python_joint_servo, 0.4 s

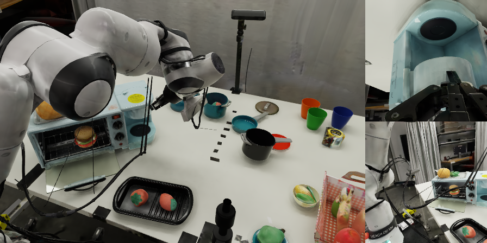R joints -49 33 23 -95 37 112 -116, 632 -171 185, 22 69 -69, -94 34 4, 1. Camera -211 -453 783, 78 16 -60, 20 -98 0
arm.servo_j([-0.852, 0.570, 0.396, -1.663, 0.647, 1.959, -2.020])
arm.gripper.move(0.001)

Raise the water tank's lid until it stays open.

arm.servo_j([-0.811, 0.857, 0.378, -1.260, 0.643, 1.792, -1.772])
arm.gripper.move(0.000)
